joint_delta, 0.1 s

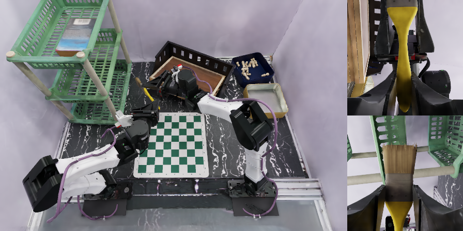R joints 39 113 77 27 -25 89, 375 133 232, 43 89 -14, -8 -12 -99, 37. L joints -53 63 29 26 -49 -100, 287 95 245, 100 -5 -7, 8 7 99, 17. Camera -183 15 948, 50 1 -86, -1 -100 -2

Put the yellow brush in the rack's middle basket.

R500500500500500500523 L498499500500504501483
